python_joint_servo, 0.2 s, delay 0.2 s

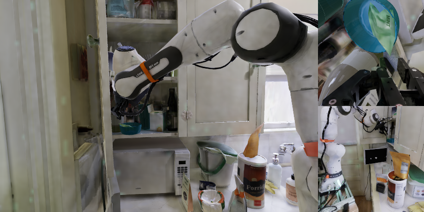R joints 37 10 -19 -99 -23 139 -7, 717 189 462, 59 -13 -80, -47 75 -47, 25. Camera -64 460 576, 84 -54 -8, -54 -84 -1
arm.servo_j([0.643, 0.169, -0.335, -1.729, -0.408, 2.432, -0.116])
arm.gripper.move(0.025)

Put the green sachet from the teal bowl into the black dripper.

arm.servo_j([0.631, 0.229, -0.338, -1.698, -0.407, 2.447, -0.080])
